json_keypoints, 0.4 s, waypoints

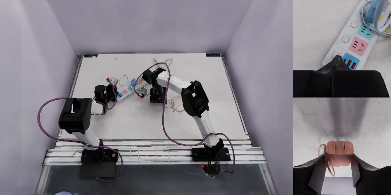R 334 -72 49, -2 -10 -99, 100 -2 -2, 44. L 397 239 49, 84 -34 -43, -37 -93 0, 0. Camera -182 25 946, 51 2 -86, -1 -100 -2
{"right": {"points": [336.3, -59.6, 168.7, 301.9, -71.2, 49.9, 365.9, -72.4, 48.7]}, "left": {"points": [295.9, 279.1, 100.3, 393.0, 229.6, 49.1, 400.4, 248.1, 49.1]}}

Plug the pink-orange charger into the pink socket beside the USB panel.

{"right": {"points": [321.0, -31.2, 141.6, 311.0, -34.2, 21.6, 330.3, -28.9, 21.6]}, "left": {"points": [284.2, 279.4, 86.9, 375.4, 230.5, 25.3, 382.8, 249.1, 24.8]}}
